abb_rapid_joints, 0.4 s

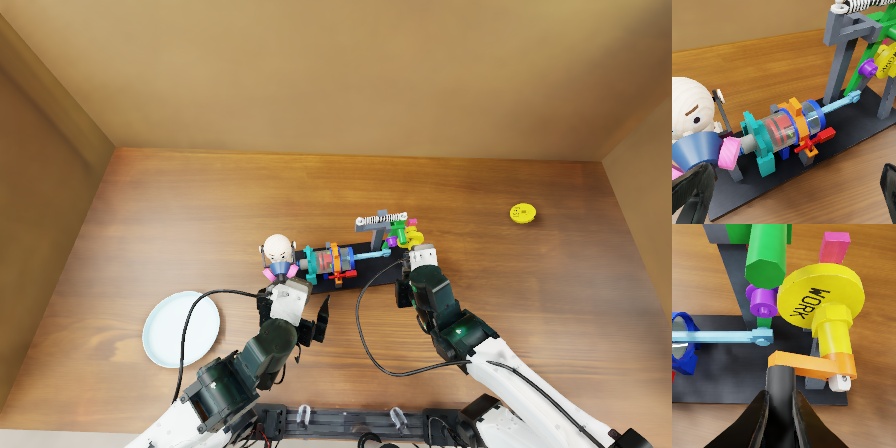R joints 31 66 36 -10 17 14, 309 -118 149, 77 14 -62, 16 -99 -3, 15. L joints -45 37 32 -23 -25 -12, 226 109 224, 85 -31 -42, -33 -94 2, 92. Camera 12 40 895, 49 1 -87, 3 -100 0
T_ROB_R: MoveAbsJ [31.0,65.7,35.6,-9.7,17.0,14.3], vmax, fine, tool0;
T_ROB_R: g_MoveTo 14.8;
T_ROB_L: MoveAbsJ [-45.4,36.7,31.6,-23.1,-25.2,-12.5], vmax, fine, tool0;
T_ROB_L: g_MoveTo 92.0;

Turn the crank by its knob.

T_ROB_R: MoveAbsJ [24.8,60.5,38.7,-14.9,12.5,9.7], vmax, fine, tool0;
T_ROB_R: g_MoveTo 8.3;
T_ROB_L: g_MoveTo 92.4;
